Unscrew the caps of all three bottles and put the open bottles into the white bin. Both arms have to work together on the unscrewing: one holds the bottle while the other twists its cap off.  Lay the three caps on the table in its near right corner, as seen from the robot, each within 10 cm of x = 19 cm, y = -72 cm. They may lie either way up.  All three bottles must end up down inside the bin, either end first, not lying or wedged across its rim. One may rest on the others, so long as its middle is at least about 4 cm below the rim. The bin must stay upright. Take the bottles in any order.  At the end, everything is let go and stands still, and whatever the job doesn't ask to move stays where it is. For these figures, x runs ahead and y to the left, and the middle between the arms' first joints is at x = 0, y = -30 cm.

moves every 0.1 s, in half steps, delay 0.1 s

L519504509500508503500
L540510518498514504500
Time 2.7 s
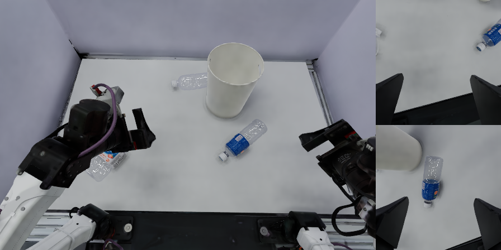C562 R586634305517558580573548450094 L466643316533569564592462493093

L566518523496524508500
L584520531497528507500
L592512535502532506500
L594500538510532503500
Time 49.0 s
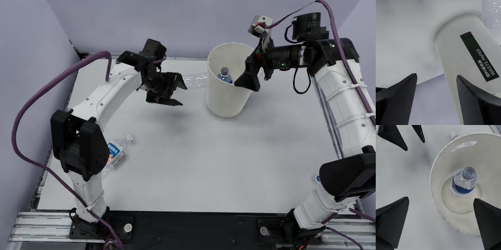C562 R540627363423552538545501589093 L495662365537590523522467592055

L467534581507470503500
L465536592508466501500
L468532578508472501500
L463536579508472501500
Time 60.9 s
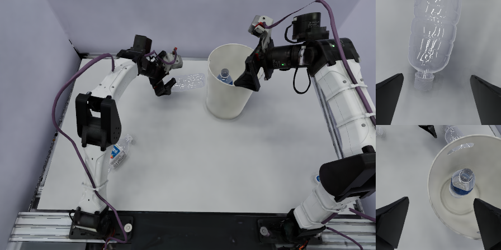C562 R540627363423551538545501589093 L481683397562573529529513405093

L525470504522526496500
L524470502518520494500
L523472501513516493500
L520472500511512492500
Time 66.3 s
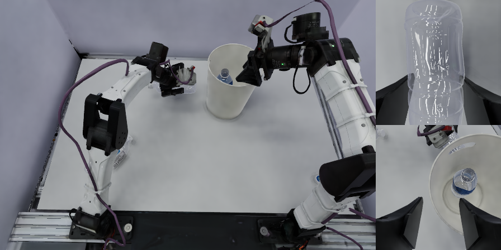C562 R539627362423551538547505588052 L489685394555577530500537407062

R500504463460536502500 L451440429520528545490
R505502459455542503500 L462434421521532546490
R510498456455546503500 L480428418521536546490
R513494453456550500500 L494432413521538546490
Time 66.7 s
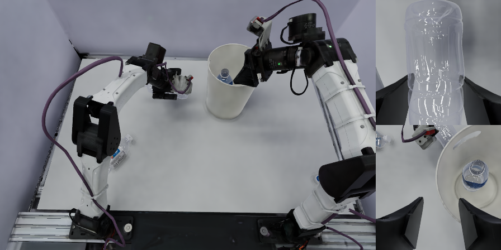C562 R538628359427556539558520579051 L482681386542585530483540410062

R511496450456550500500 L500438408518538546490
R508498450456552500500 L499446407517538547490
R507498448457552502500 L498448405515536548490
R507498448457552502500 L499450404515536548490
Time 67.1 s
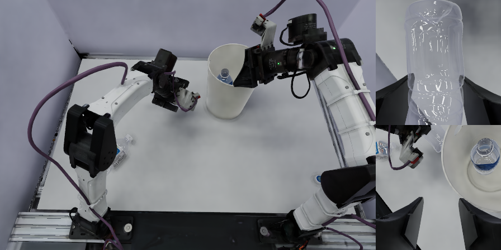C562 R538627354434563542572535560051 L484675374529591530458540418062

R504498445455552503500 L501452403515536548490
R503502443454552501500 L498454402517536547490
R503502443454554501500 L495456405518534549490
R502500442457554502500 L493456406518534549490
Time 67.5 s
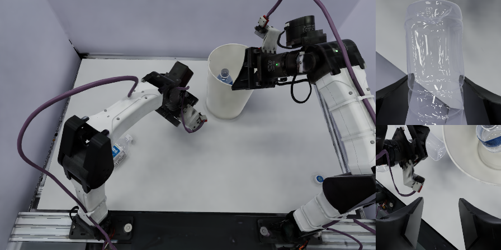C562 R537626348442570542581546536051 L488672360515594531436533430062

R505494442460554502500 L493458411518532549490
R506490444461554504500 L491460413518532549490
R507492445460554502500 L486464416519530550490
R505496449460554502500 L483466419520530552490
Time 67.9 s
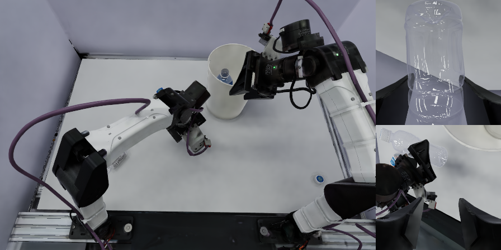C562 R536626342448575540584552512051 L492668348503593536422524443062

R504498450460554502500 L479466424520530552490
R502498452462556503500 L478468429520530552490
R499496451462556503500 L477470435520530552490
R494496450464556504500 L477472438520530552490
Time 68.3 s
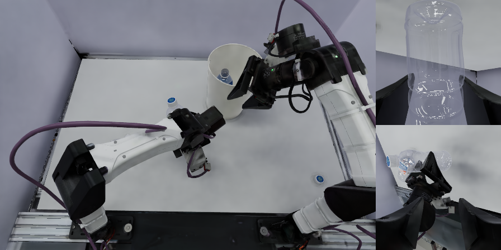C562 R534626335455582536582554479051 L495667335488589545409508460062

R480502445460552507500 L478474442520532552490
R469506441459552508500 L479476444522532551490
R456514433459544508500 L478476452521530549490
R450522428459538508500 L476478460520530545490
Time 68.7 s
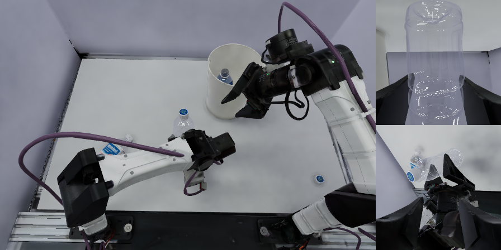C562 R528625329456585531572553455051 L497667326479582554403492475062

R450528428460532507500 L475478469518526541490
R454530430464528504500 L474480472517526540490
R460526435468526503500 L477478475516524535490
R465522441472522503500 L476478478515522534490
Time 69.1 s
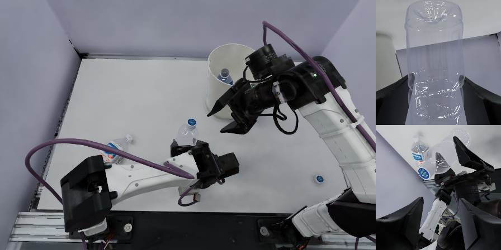C562 R519628318455587520563547438051 L498666320476575562403480486062

R470518452477520502500 L475478483512520531490
R479514464481516501500 L475476486512516526490
R485516469483516500500 L474476484513520528490
R492516471484516499500 L474474482514522529490
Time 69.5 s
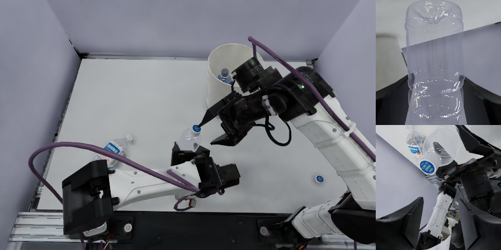C562 R513629311455588514558541430051 L499666317475570566404473493062

R494516472486514498500 L473472480515522531490
R496512474487514499500 L477466482514520527490
R498512477489512498500 L476466488513518525490
R503512483490510497500 L473464487514518527490
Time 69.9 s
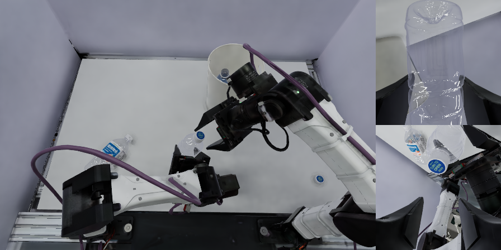C562 R511630308454588512555538426051 L499667315475567570406466499062

R505512486495506496500 L471464487514520527490
R507512490495504496500 L472464488514518527490
R507512490496504495500 L473466493512514521490
R507512490496502495500 L474468499510510517490
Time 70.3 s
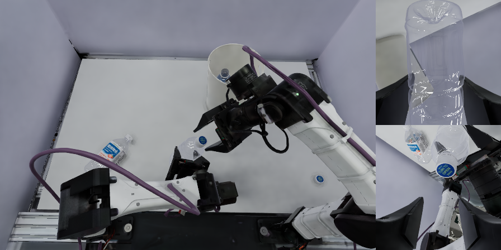C562 R510630307454588511552537423051 L499666312476562574409460504062

R509512491496502495500 L474472502509508516490
R509512491 L474472499508506514490
R508508494 L474474499508506514490
R506506495 L477476499507506513490
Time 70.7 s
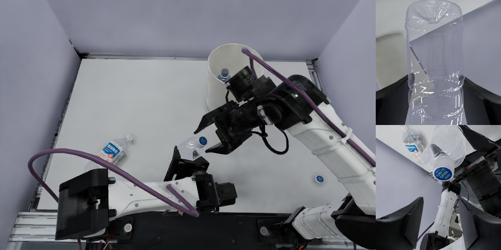C562 R511631306455589510552536422051 L498664312475560576410457505062

R504502499 L486484501504504509490
R503504500 L493494500502502506490
R504504502
R503504500 L502504499
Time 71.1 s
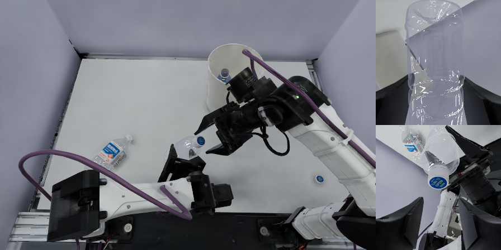C562 R511631306455589510552535422051 L495661312474557578412453505062

L503504500
L503504500
L503504500
L503504500
L503504500
L503504500
L503504500
L503504500
R496512508 L503504500
R494520512 L503504500
R492524516 L503504500
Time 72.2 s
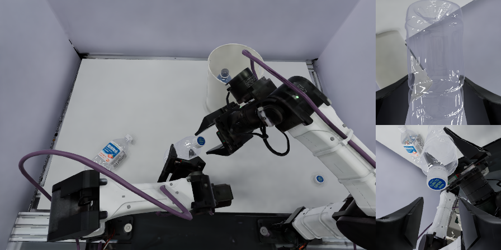C562 R511632306456589509552534422051 L495661312474557578412453505062

R488520521
R485514523504500505500
R484514522505500506500
R481516519504500505500
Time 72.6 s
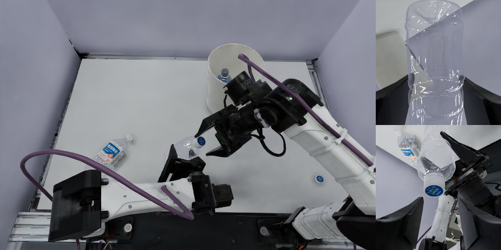C562 R511635306457590509553533421051 L495662312474557578412452505062

R481518519
R481512519505500504500
R484508519505500504500
R487504517
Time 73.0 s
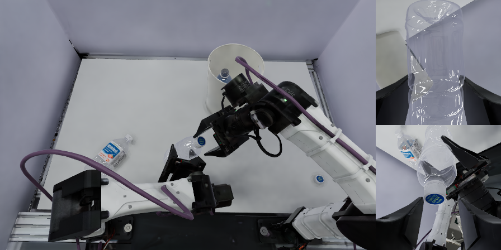C562 R510637307456590509552533422051 L495662312474557578412453505062

R488502514
R489504513
R489504513
R491504511
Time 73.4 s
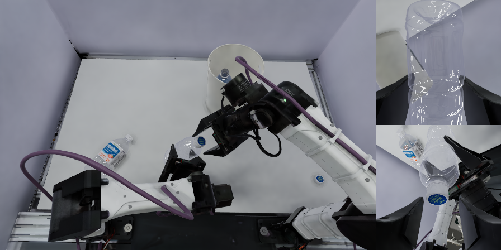C562 R510637308456589510552535422051 L496662312474557578412453505062

R493504507
R496504505
hold
hold
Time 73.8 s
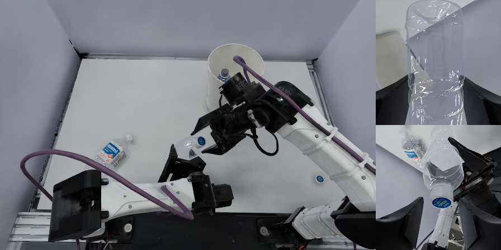C562 R509638309455589510552535422051 L496662312474557578412453506062

hold
hold
R502500499498500501460
R502500499500500500460
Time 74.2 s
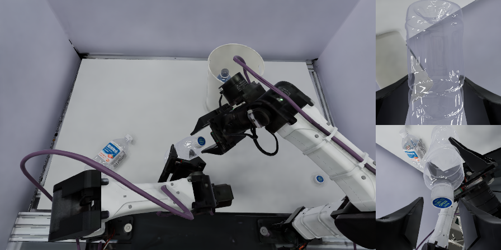C562 R508638309455589510552536422045 L496662312474558578412453506062

R502500499500500500462
R499498498500500500473
R500498500500500500473
R500498500500500500473
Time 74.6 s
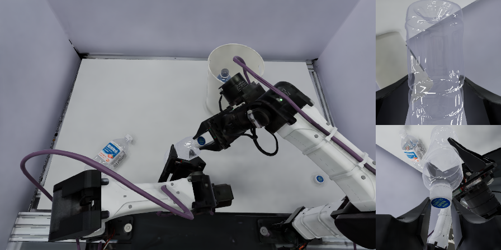C562 R509638309455589510552535422029 L495662312474558577412453505062

R500498500522458496490
R498498501545416490490
R498496501564378486490
R498494501574358483490 L501496502
R500492500581348483490 L501494502
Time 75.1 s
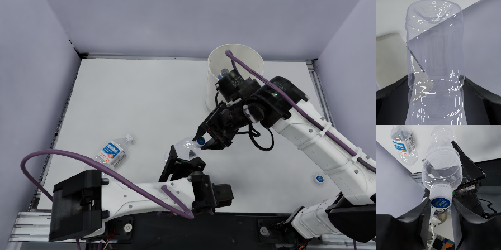C562 R509639309456589510575543450029 L495662312474559577412453506062

R500492500584342483490 L501492502
R499492498586340482490 L501492502
R500492500586338482490 L501494502
R500492500584338483490 L501494502
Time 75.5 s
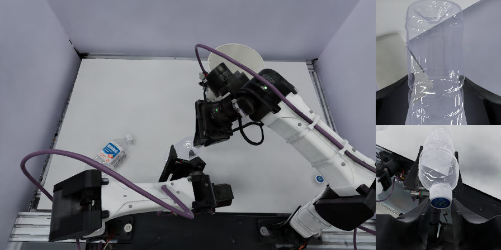C562 R509638309456589511588540527029 L495662312474559577412453505062

R497494500583338482490 L501494502
R497498500582338480490 L501494502
R494502499582338480490 L501494502
R499492498560380484490 L502492503
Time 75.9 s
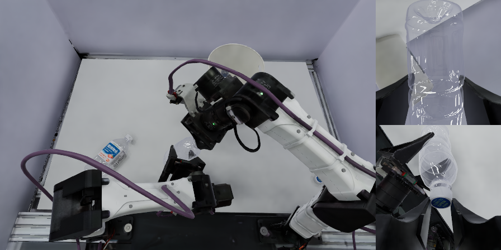C562 R509638309456589512545511589029 L495663312473559576412453506062

R503482498539422492490 L504492502
R512466496519458496490 L504492502
R520448493510476500490 L502494503
R518450494508484501490 L501494502
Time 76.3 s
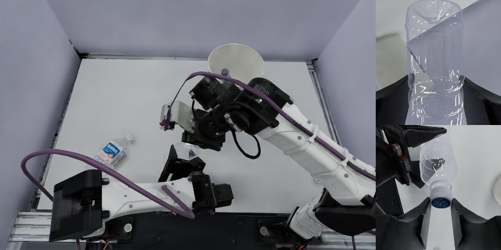C562 R510636309456589511508492599029 L495662312474557578412452506062

R513464493504490502490 L496506495
R507484493500492500490 L495512494493498500490
R505490494 L494512492493498500490
R502488496 L494512495493498500490
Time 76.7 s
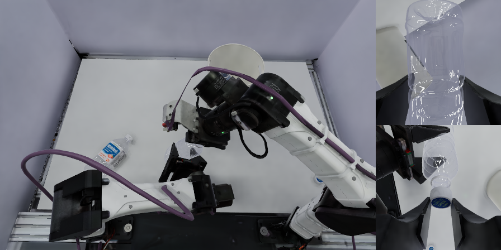C562 R511633308456589511504490599029 L496660313475555580412452505062

R500486497 L494512495493498500490
R499488498 L494512495493498500490
R499492498 L494510495494498499490
R499496498 L493506497
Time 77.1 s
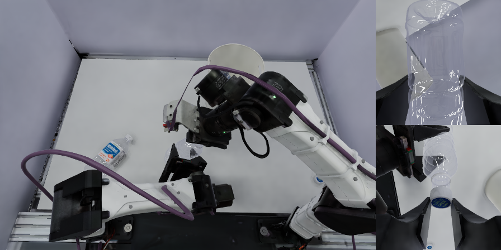C562 R512631308456589511502489599029 L496661312475556579412453505062

L494504499
L494502499
L494500499
L496500501
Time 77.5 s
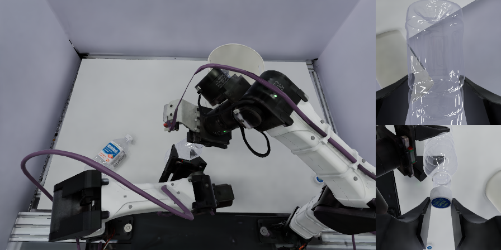C562 R512631308455589510502490599029 L496662312475558578412453506062

L496502501
L496502501
L496502501
hold
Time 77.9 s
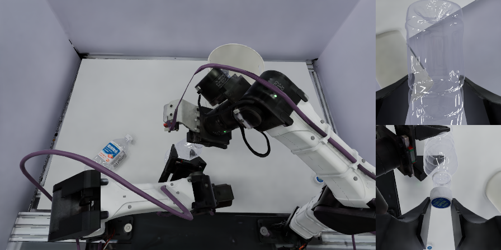C562 R512631308455589510502490599029 L496662312475558578412453506062

hold
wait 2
R517510513499504498490
R532520524499508496490
R557532528495512494490
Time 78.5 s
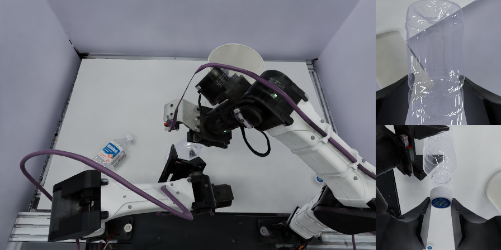C562 R512631309456589510503490599029 L496662312474558578412453506062

R574544523492512489490
R581540516491512491490
R582530504492510496490
R584528496490510497490
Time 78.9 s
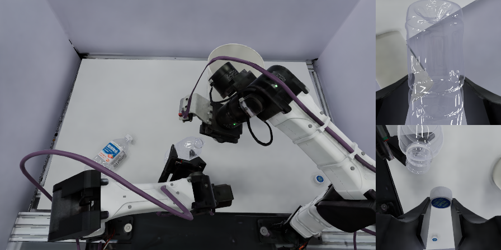C562 R524639314463593508512496599029 L496662312474558578412453506062

R585530491490508497490
R583534489490508497490
R584540486489508495490
R582540487492510496490
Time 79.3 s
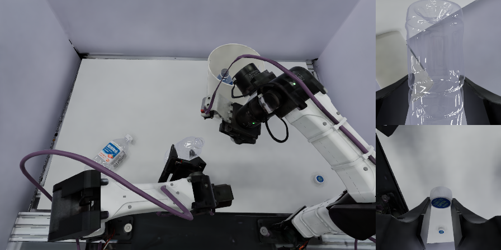C562 R537644315467594506520502598029 L496662312474558578412453506062

R581540488495510496490
R582540490495510496490
R580540491496508495490
R580542491498508494490
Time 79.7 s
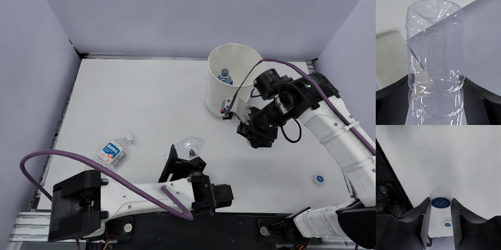C562 R551650314470595504529506595029 L496662312474558578412453506062

R580546491498508494490
R580546491499508491490
R583546492500506490490
R583546492501506487490
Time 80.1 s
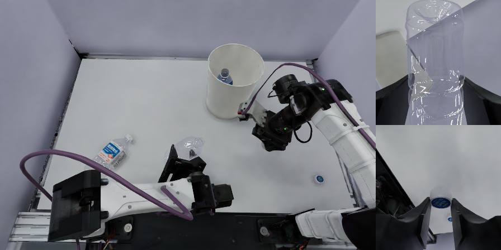C562 R563656314473596503537508592029 L496662312474558578412453506062

R587548491499506486490
R590548491501506484490
R592548490501506484490
R591550489501506484490
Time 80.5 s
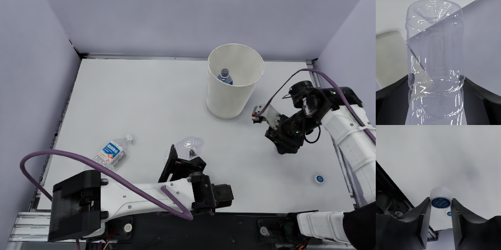C562 R576663314477597503544508589029 L496662312474558578412453506062

R589548487502506486490
R589548487502508486490
R588548488503508488490
R589546490505508489490
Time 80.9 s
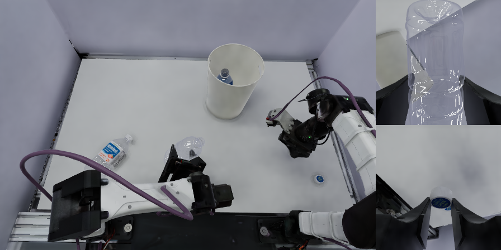C562 R590670314481598505552506585029 L496662312474558578412453506062

R587548491507508490490
R586550489506508491490
R584556486506508491490
R581560486506508491490
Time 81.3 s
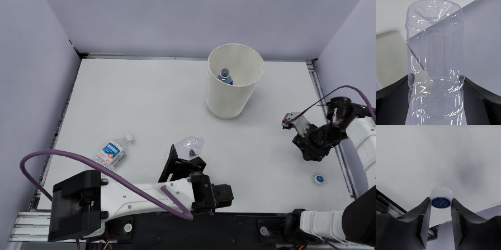C562 R603676314484598511560500580029 L496662312474557578412453506062

R580566484507508493490
R563578484504504492490
R547590486504502495490
R527586490
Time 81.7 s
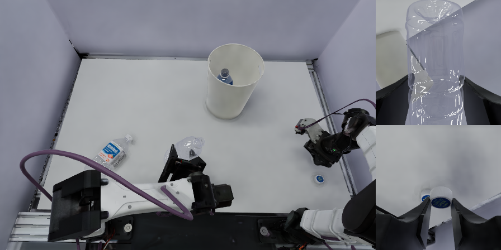C562 R615684312488598516566496575029 L496662312474557578412453506062

R514572492
R508552497
R499534496
R496524491
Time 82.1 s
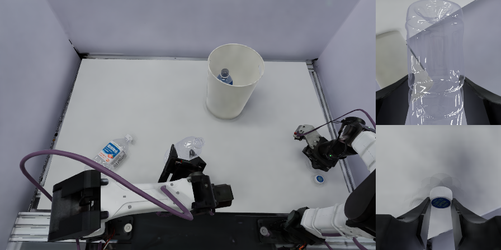C562 R619693312489598518565494575029 L496662312474557578412453506062

R492518486497498500517
R490518483496498501517
R489518478494498502516
R489516478494498502500
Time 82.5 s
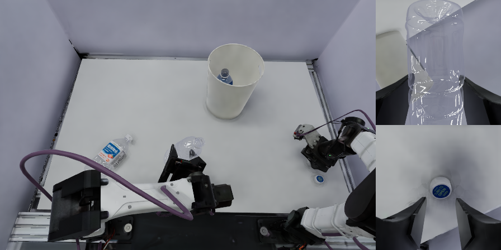C562 R619694313490598520565492575044 L496662312474557578412453506062

R490514480494498502500
R495506489
R498502494
R499478496
